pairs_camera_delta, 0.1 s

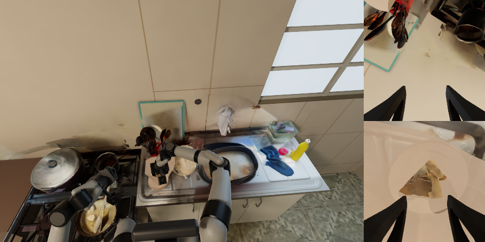R -137 329 1069, -10 73 67, -96 11 -25, 46. L -325 233 784, -3 -11 99, -82 57 4, 47. Camera 1221, -2 -71 -71

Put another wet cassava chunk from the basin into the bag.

R: position x=+11 y=-34 z=-33 rotation rx=+0.3 ry=+0.0 rz=-0.2 grip=+1 | L: position x=+0 y=+0 z=+0 rotation rx=+0.0 ry=+0.0 rz=+0.1 grip=+2
